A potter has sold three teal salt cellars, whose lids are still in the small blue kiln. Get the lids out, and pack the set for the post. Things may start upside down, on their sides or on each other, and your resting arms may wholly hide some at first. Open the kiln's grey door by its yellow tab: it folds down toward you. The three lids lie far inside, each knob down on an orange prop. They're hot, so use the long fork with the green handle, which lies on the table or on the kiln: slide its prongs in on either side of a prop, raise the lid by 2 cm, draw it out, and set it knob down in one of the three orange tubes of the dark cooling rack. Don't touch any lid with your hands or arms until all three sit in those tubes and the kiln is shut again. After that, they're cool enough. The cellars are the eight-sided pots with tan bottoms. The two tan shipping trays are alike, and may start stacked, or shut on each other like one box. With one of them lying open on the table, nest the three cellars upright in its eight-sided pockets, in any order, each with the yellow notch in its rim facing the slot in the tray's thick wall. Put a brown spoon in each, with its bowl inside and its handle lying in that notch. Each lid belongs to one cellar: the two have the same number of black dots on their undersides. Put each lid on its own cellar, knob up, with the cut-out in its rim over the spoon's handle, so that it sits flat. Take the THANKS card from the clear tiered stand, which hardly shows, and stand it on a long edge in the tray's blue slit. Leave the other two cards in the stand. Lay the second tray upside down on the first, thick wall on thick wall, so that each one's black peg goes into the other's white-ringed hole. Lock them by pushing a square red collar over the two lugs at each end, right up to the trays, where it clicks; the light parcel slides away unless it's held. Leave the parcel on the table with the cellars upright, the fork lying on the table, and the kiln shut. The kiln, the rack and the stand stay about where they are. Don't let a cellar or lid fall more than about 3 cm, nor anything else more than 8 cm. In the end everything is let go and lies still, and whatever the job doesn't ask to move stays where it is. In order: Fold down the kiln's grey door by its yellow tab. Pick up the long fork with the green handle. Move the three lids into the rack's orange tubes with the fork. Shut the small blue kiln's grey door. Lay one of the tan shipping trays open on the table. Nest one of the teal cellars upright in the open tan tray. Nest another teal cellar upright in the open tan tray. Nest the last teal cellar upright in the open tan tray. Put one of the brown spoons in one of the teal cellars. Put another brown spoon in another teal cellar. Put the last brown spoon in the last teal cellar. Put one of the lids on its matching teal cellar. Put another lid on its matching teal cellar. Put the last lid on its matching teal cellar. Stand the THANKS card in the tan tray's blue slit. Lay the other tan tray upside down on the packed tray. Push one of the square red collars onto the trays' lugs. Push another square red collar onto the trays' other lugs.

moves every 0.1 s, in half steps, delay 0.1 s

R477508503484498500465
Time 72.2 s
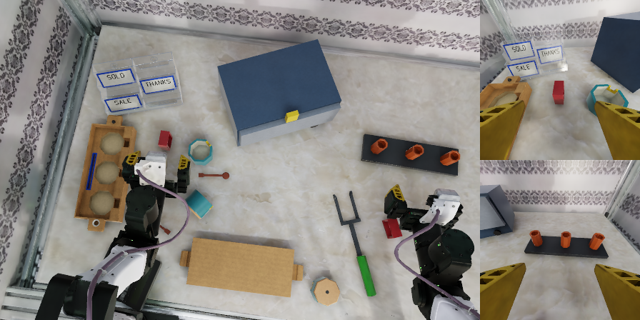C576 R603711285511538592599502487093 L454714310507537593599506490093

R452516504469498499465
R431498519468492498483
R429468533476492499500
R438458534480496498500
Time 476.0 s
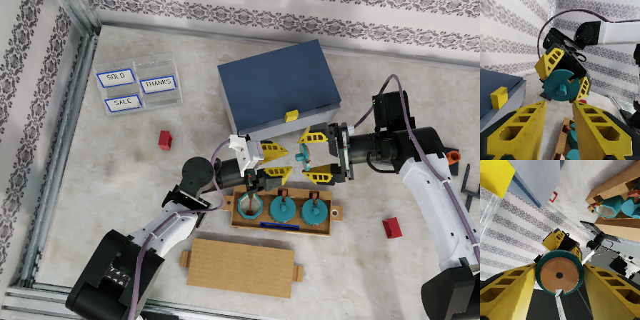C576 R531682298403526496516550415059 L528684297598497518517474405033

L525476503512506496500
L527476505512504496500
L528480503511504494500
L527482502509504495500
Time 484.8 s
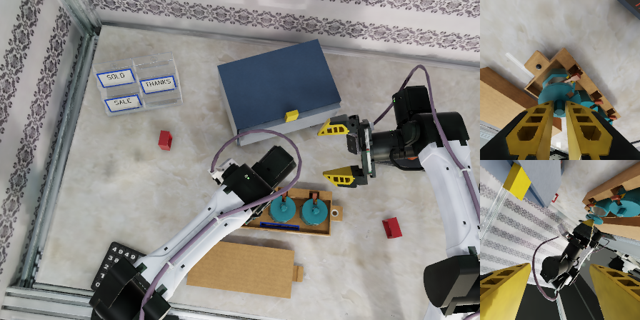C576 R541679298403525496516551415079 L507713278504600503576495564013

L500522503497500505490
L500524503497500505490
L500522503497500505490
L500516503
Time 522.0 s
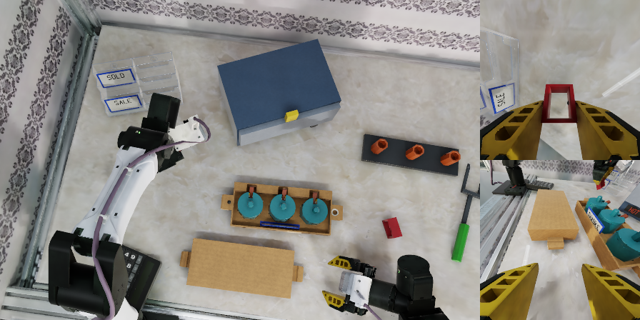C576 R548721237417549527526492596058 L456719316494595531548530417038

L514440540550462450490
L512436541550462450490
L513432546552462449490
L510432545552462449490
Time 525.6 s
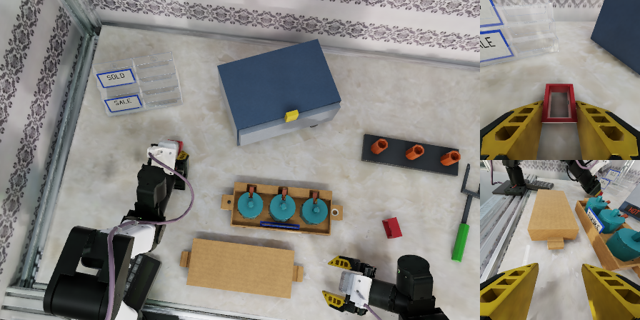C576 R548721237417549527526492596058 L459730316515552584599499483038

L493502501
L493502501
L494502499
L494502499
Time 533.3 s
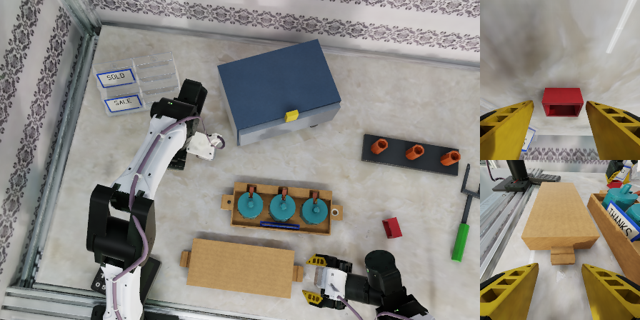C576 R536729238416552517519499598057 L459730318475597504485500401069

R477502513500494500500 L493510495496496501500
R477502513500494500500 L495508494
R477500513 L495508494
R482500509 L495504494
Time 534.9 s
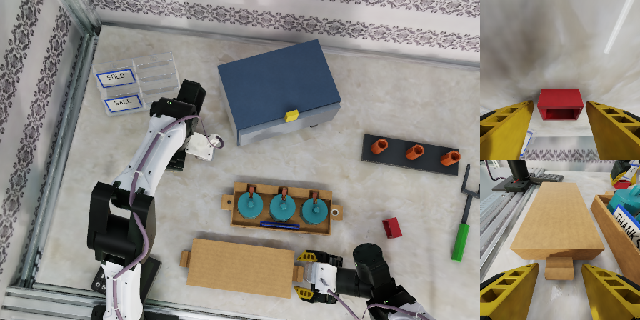C576 R532729239416552514516500599057 L458731317474597502487499401069

R502500499499498498460 L502500499500500500460
R502500499499498498460 L502500499500500500460
R502500499499498498463 L502500499500500500460
R502502496497500500465 L502500499500500500460
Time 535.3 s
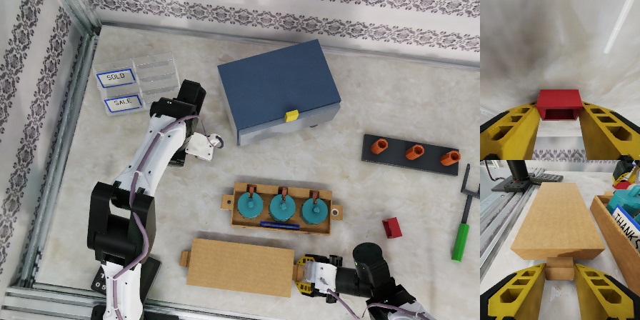C576 R532729240416553514516500599036 L458731317474597502487499401046

R502502496497500500465 L502500499500500500460
R502502496499500498465 L502500499500500500460
R502490496503500500490 L502490499502500499490
R503478498508500504490 L503478500504500499490
R503468498514500504490 L507458499509502493490
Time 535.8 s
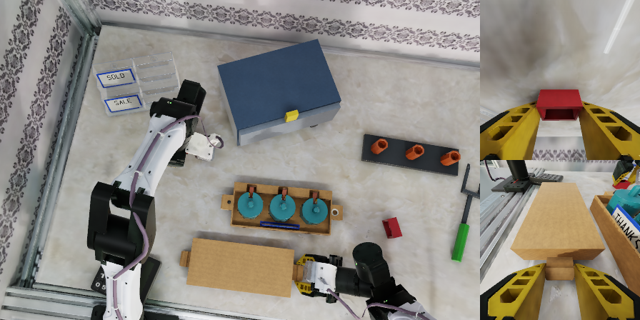C576 R532729239416553514516500599036 L458731317474597502487498401046

R502460499518500506490 L513436500514502486490
R502452496523500510490 L523426490515500470490
R504446492526498510490 L532418482514500456490
R507446487526496510490 L533424477512500444490
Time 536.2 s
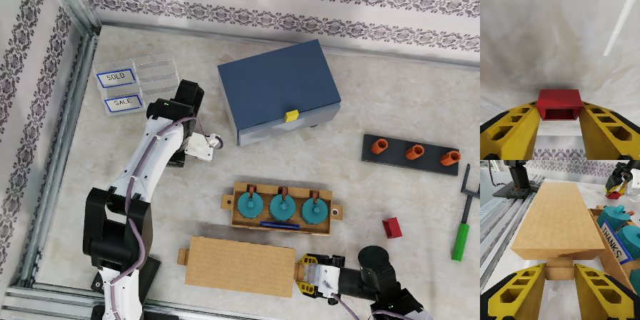C576 R532721240414548519517491598036 L459725315482598503488501401046

R510446484525492509490 L534436476510500439490
R527454499512488503490 L537446476509502437490
R544460514500486500490 L542450482510504436490
R550456537496488498490 L544454488514506440490
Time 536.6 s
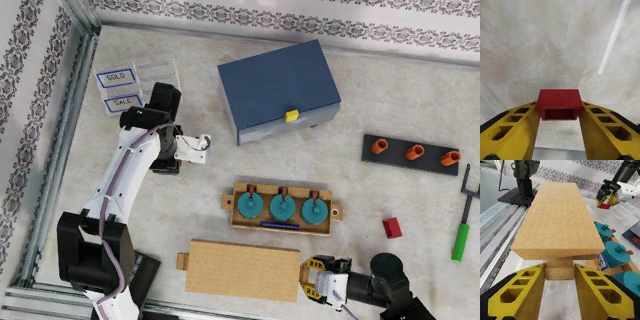C576 R536714242414545522516483597036 L461720308507600501495502400046

R545448544500486500490 L542458492516506446490
R540458535497484500490 L539460495517508451490
R528478513496486501490 L535462503517508461490
R529484518496488501490 L531462504519508462490
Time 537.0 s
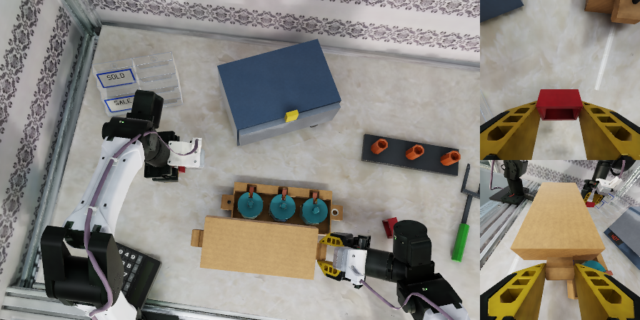C576 R544706253415548522514480597036 L463719304527596500498501400046

R532488528497488502490 L530462502519508462490
R541482552498492501490 L529462495519506460490
R533480542501492504490 L526460500520506464490
R530486538499492506490 L527460499520506461490
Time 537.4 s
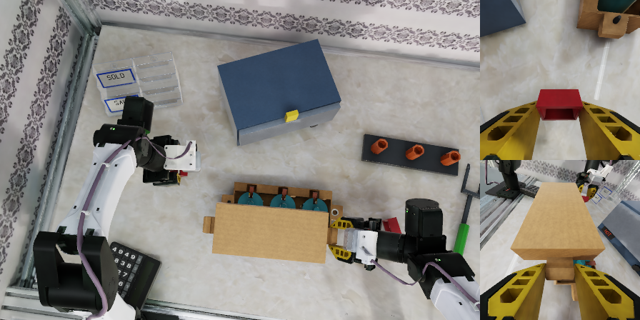C576 R550705263417551521513480597036 L465719302539592500500500400046

R531496539497494505490 L530458499521506458490
R536500548495496507490 L529460495519506457490
R528512539491498507490 L531458488520504448490
R518526526485500510490 L533456484521504443490
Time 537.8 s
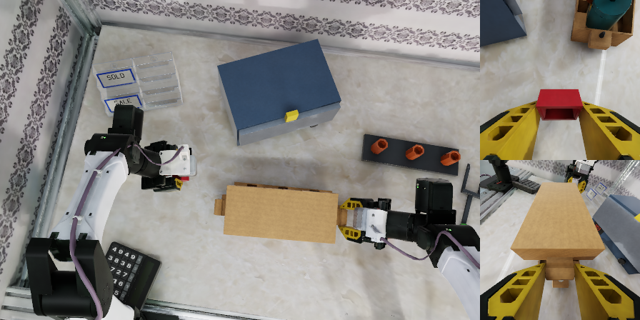C576 R556706272418553521512480597036 L466718299553585501502500400046

R505534506480498511490 L534454481522504437490
R499536498479500512490 L534450486523504436490
R499518496486500511490 L536452487528504435490
R499502496493500511490 L534456486528504435490
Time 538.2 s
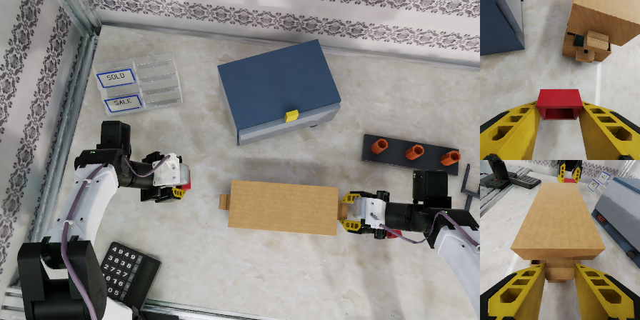C576 R557713273418554516512489599036 L468718293572569502506497400046

R499492498496500511490 L533462484528502435490
R499490498497500510490 L530466484529502434490
R499490498497500510490 L526474485527502440490
R499492498496500511490 L523478490524502450490
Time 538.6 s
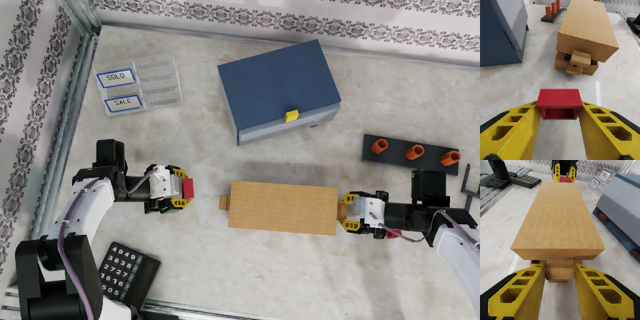C576 R557713273418554516512489599036 L471719288588548506509497400046

R498492497497500510490 L519484492521502458490
R498494497496500508490 L515484493518502465490
R496496495 L511486494516500472490
R499498496 L508488494514500476490
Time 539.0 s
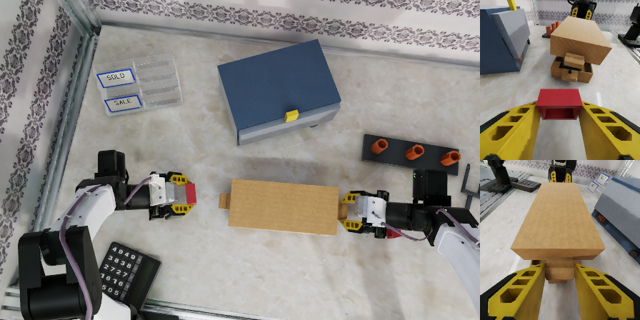C576 R557712273416551516513491599036 L473719286593536507509497400046

L507492492509500480490
L507496492508500481490
L505494493508500484490
L505490496510500484490
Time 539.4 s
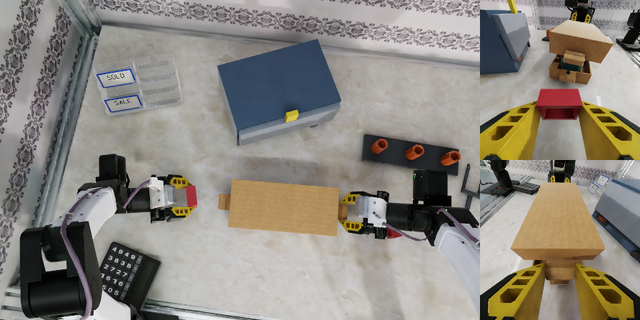C576 R557712273415551515513491599036 L473721284594533507509495401046

L504486499512500486490
L504484499512500486490
L504486499510502487490
L504486499511502489490
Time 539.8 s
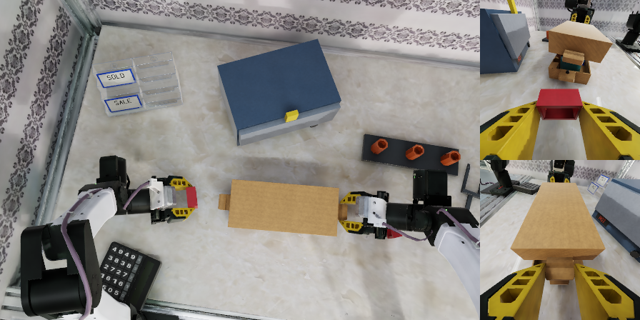C576 R557712273415551515513491599036 L473721284595531508509496401046

L504488499510502490490
L503490500507500492490
L503492500505500496490
L500496500
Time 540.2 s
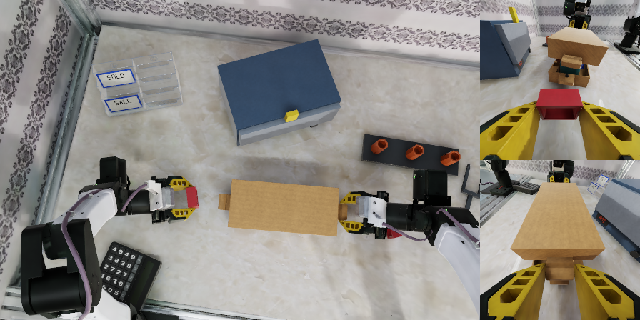C576 R557712273415551515513491599036 L474719284596527508509499400046

hold
hold
R502506503
R507510505497502500490
R509514505
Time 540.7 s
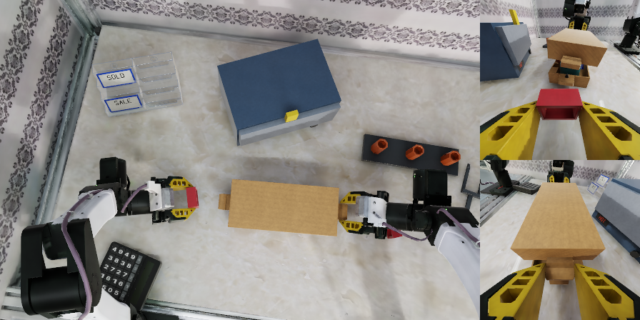C576 R557713273415551515513492599036 L474719284596526509509500400046

R508514504497502500490
R504508502
R501504502
hold
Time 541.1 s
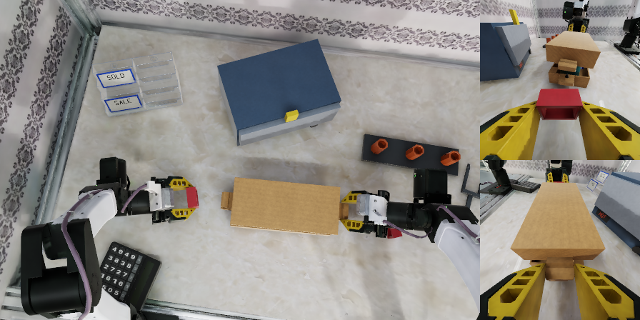C576 R558715274415551515514494599036 L474719284596526509509500400046

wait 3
R497506500497500500490
R494510499
R494512499496498501490
R494512499
R493514501496498501490
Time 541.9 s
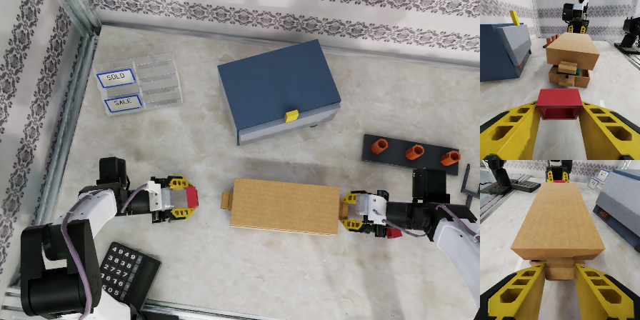C576 R558716274415551514514496599036 L474719284596526509509500400046

R494512499
R494512499496498501490
R496512501
R496514501496498501490
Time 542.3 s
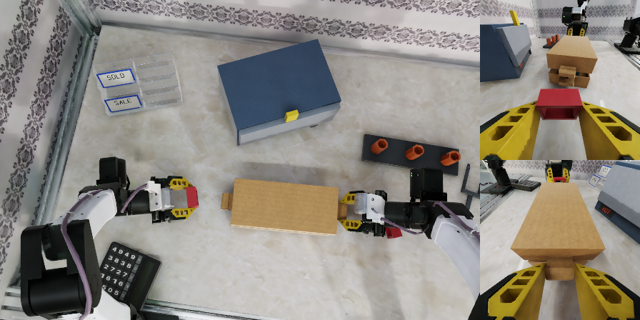C576 R558719274415551513514498599036 L474719284596526509509500400046

R494514499496498501490
R494516499494498499490
R493516498494498499490
R496514498
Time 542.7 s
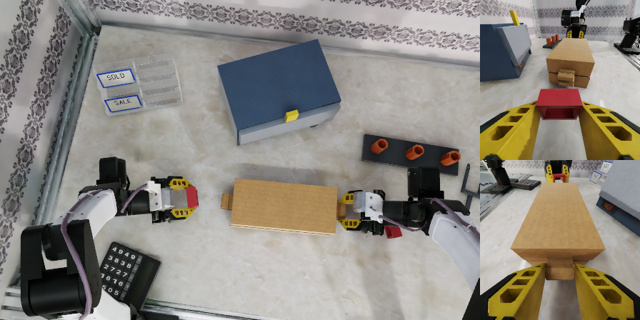C576 R558721274415551511513501599036 L474719284596526509509500400046

R496510498
R498506497
R496504498
R499504498
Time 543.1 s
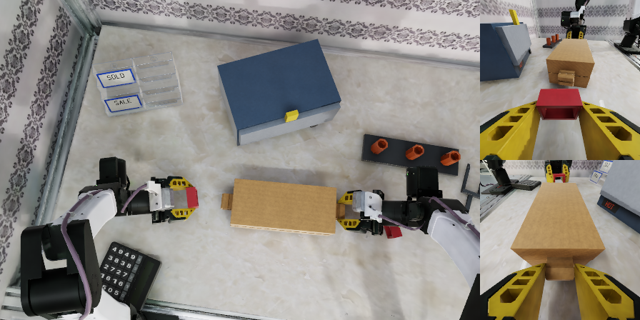C576 R558722274414551510513502599036 L474719284596527509509500400046

R498504497
R499504498
R499504498
R499504498
R499504498
R499504498
R499504498
R499504498
R499504498
R499504498499500498517
R500504500499500498517
R500504500499500498515
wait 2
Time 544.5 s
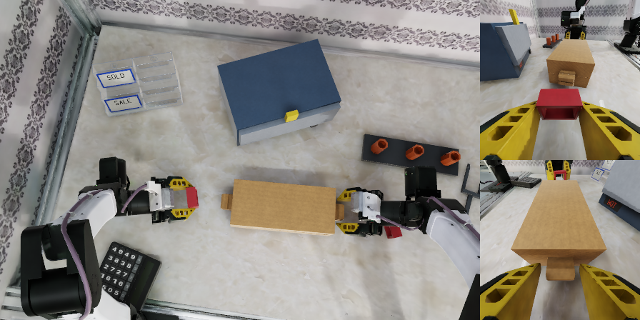C576 R558722274415552510513502599051 L474719284596527509509500400046

hold
R500486500502502503500
R500474500507502502500
R502448503511504501500
R504424505518508501500
R510386510518522501518
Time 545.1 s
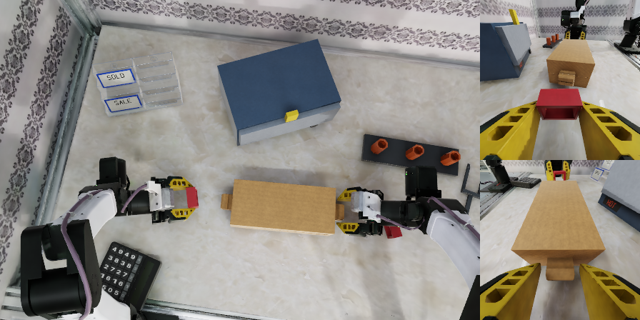C576 R558719274415552512514499599051 L474719284596527509509500400046

R516366510512536503518
R520390509507550505509
R524424511502556506500
R525466509496560508500
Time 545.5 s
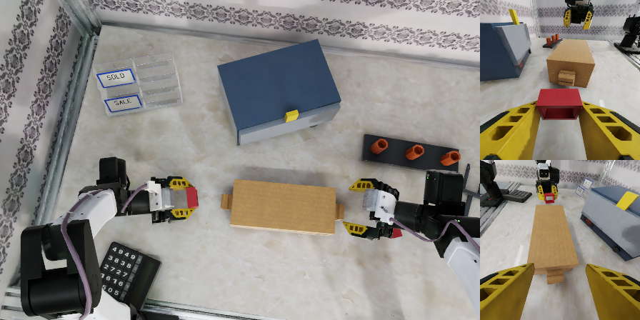C576 R559701274419550530531494595069 L474719284596527509509500400046

R526484510496564508500
R527488512498564507500
R530482515502566506500
R529476518507564505500
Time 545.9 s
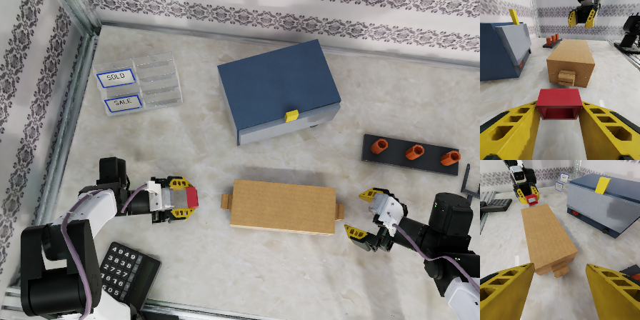C576 R562703272429552548557503582069 L474719284596527509509500400046

R530478515507564505500
R534480514507566505500
R536482513507568505500
R538482513508568504500
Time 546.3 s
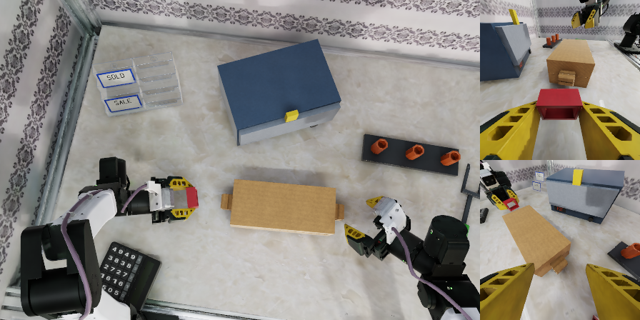C576 R564705270444554563578507563069 L474719284596527509509500400046

R541480513508570504500
R543478512511570504500
R546476510511572504500
R547476508511572504500
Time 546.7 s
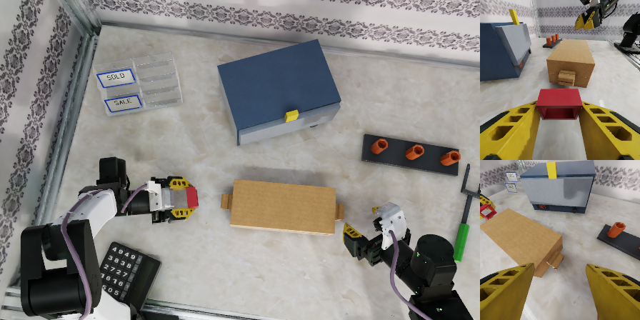C576 R566706269462556573591510539069 L474719284596527509509500400046

R550476509512574506500
R551480503509576505500
R553486496508576507500
R553486493507576505500
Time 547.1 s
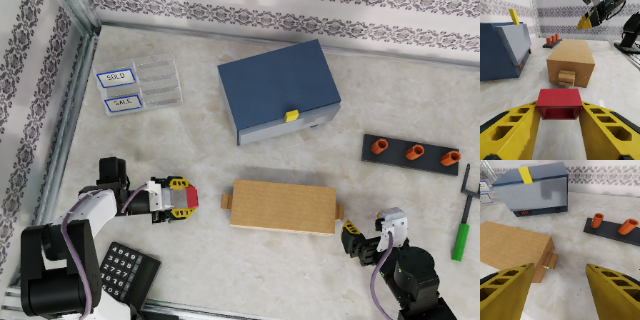C576 R568706268484557580599511512069 L474719284596527509509500400046

R555484492508576507500
R552478495508574507500
R549474497509574505500
R546470500509574505500
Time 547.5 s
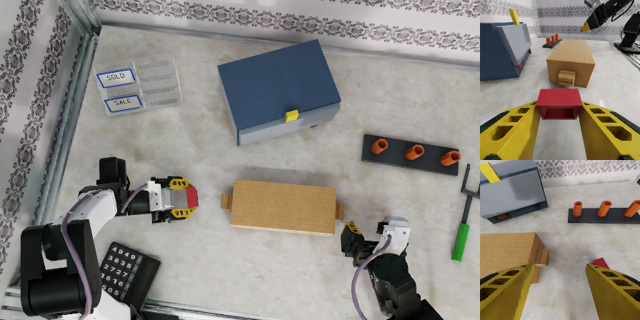C576 R571708266506561579598512483069 L474719284596527509509500400046

R545474495509572505500
R547476491509572505500
R546478487508570504500
R544478485507570502500
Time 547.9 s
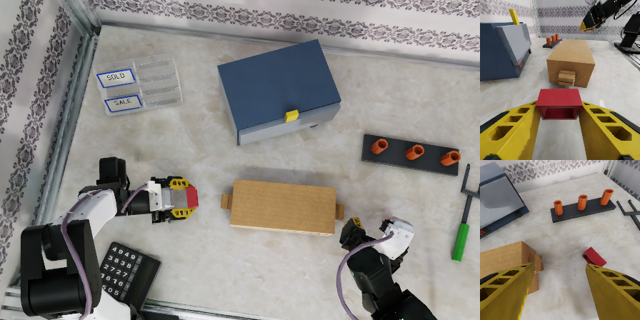C576 R573708264527564572589513455069 L474719284596527509509500400046

R545480482507570499500
R544480481507568499500
R544482478506566498500
R541480481507566499500
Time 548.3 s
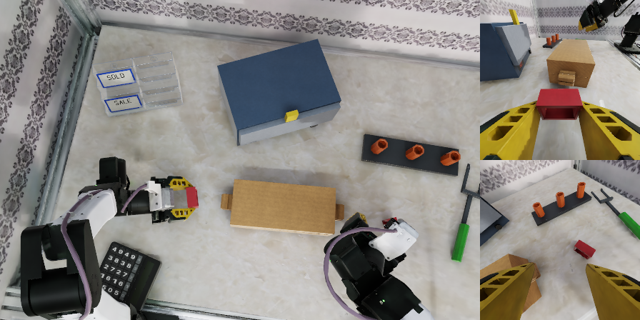C576 R575708263544567559571515431069 L474719284596527509509500400046

R539480485510566500500
R534510488509560498500
R534532491508554497500
R531532491506540495500
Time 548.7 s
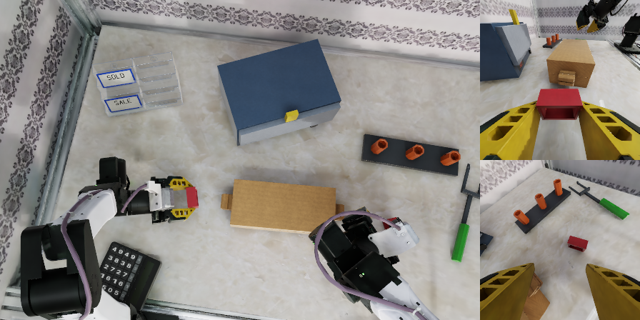C576 R576711263556570544548516414069 L474719284596527509509500400046

R532526495505530493500
R534516501505524493500
R535518503503520490500
R532518502500516490500
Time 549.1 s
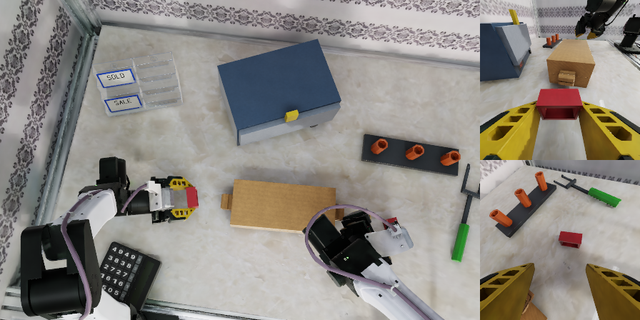C576 R578718262562570536537515408069 L474719284596527509509500400046

R527512505501512492500
R522502505504508492500
R523498507504508492500
R525498509501506492500
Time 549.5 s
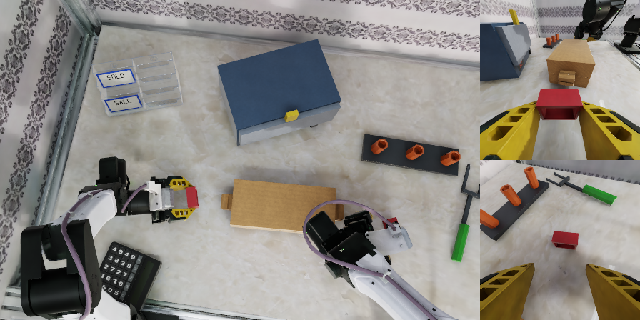C576 R580721261564569532534512407069 L474719284596527509509500400046

R527500509500508490500
R530500509500506490500
R527498509500506490500
R523494507501504492500
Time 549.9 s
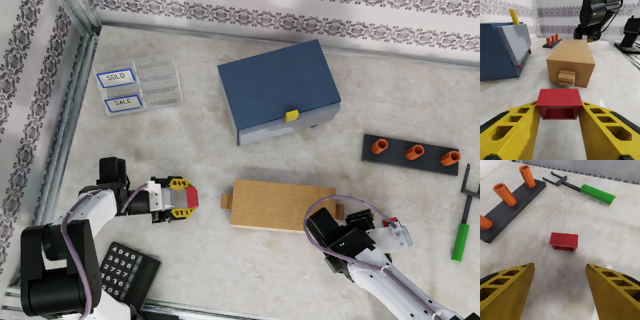C576 R582723262566569529531509406069 L474719284596527509509500400046

R519492505501502492500
R518488506504502492500
R517488505504502492500
R517488505504502492500
R517488505502500493500
R515488506502500493500
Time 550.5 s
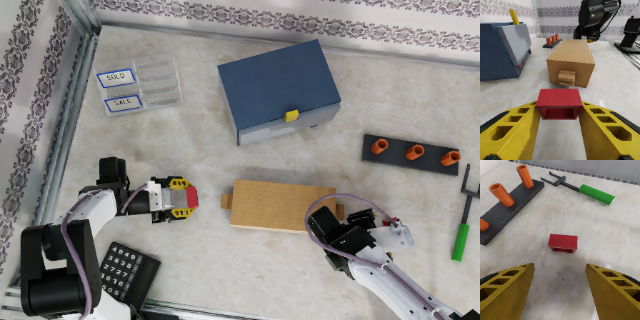C576 R583723262567569528530509405069 L474719284596527509509500400046

R512488506502500493500
R508490504502498493500
R505492503
R504494502
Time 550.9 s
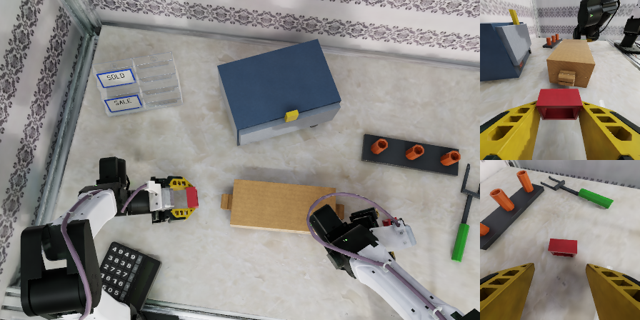C576 R584722263568567528530509405069 L474719284596527509509500400046

hold
hold
hold
hold
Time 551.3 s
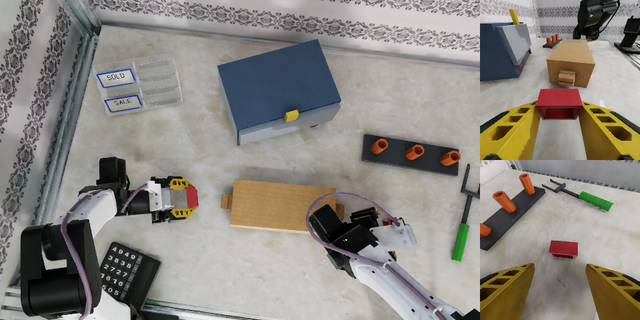C576 R585722263569566529531509405069 L474719284596527509509500400046

R511510501497506500500
R521518504496510498500
R527526505495512497500
R524532504492510496500
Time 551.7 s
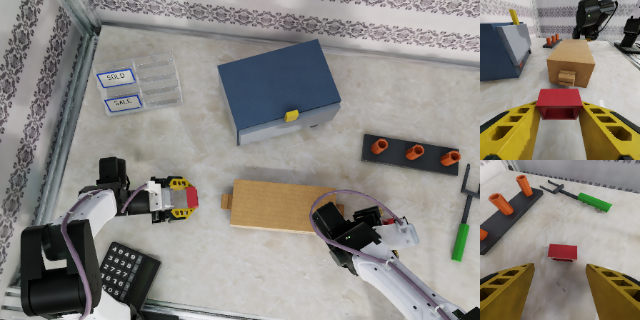C576 R588723263571566525527507404069 L474719284596527509509500400046

R518530504492508496500
R512524506496508498500
R511520507496506498500
R511520504496506498500
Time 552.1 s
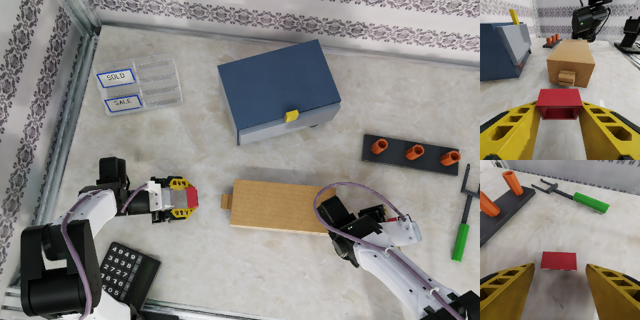C576 R591726263573566519523503403069 L474719284596527509509500400046

R511520504496506498500
R511522504496506498500
R508518504
R504514502
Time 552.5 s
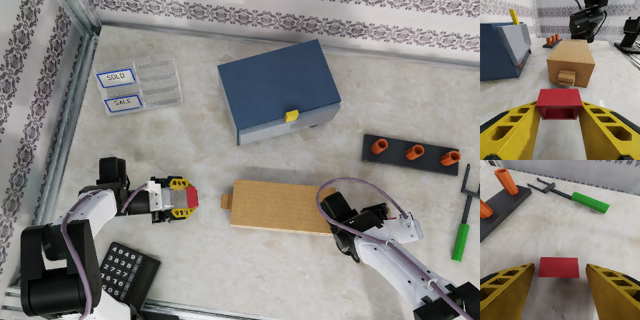C576 R593728264574565516520501402069 L474719284596527509509500400046

R500512503
R498510501
R498510501
R498510501
R498510501
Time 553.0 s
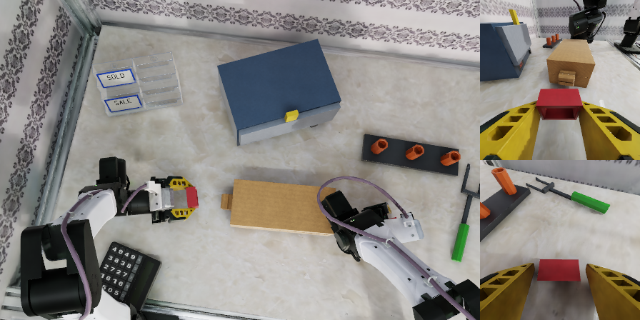C576 R593728264574565516520501402069 L474719284596527509509500400046

R498506501
hold
hold
hold
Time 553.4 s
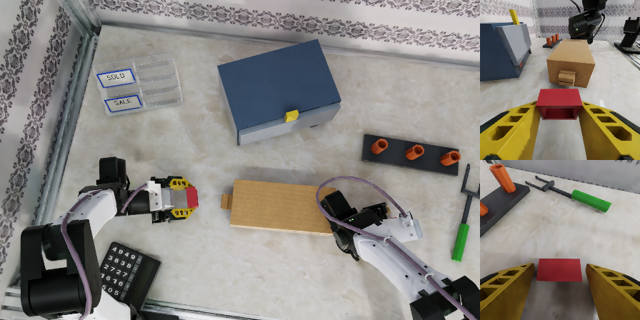C576 R593729264574565516520501402069 L474719284596527509509500400046

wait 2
R499500498500500500460
R499500498500500500460
R499500498500502500460
R499500498500500500460
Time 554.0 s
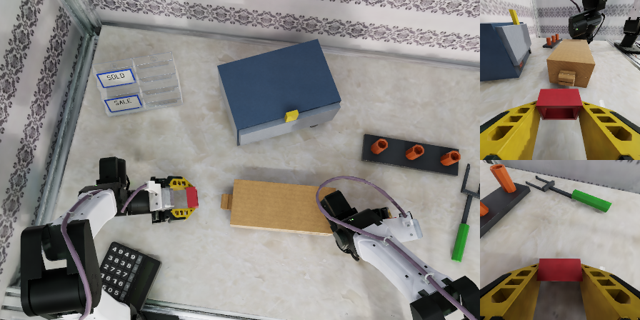C576 R593729264574565516520501402046 L474719284596527509509500400046

R499500498500500500460
R500500497500500500460
R500488497503500500490 L517506499498506501490
R499478496505500503490 L532514498496512501490
R499454498513496507490 L543520496496516501490
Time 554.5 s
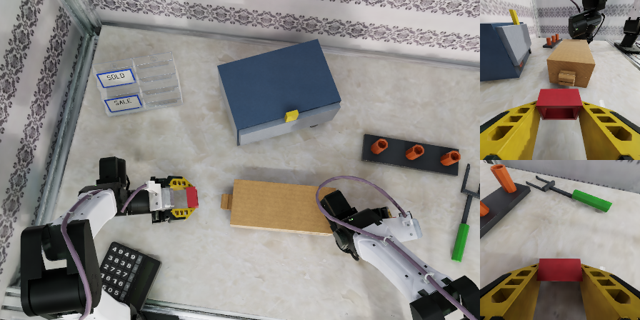C576 R593729264574565516520501402046 L475719284596527508508500400046

R498428501520490509490 L552530495493520501490
R493414508519474508490 L547538491488518501490
R487416513511458504490 L539538495488514501490
R482446516504446499490 L526530495491508502490
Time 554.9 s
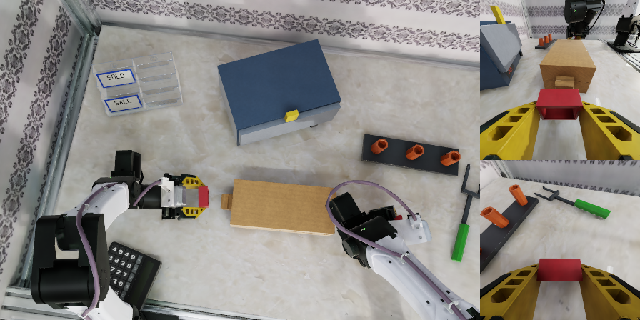C576 R592718266569567527526512404046 L482721284596527498498499400046

R476472519503440498490 L515524496492504503490
R476488519505436496490 L509522495494502502490
R476490521506434498490 L506522495494502502490
R470488526507432499490 L506522495494502502490
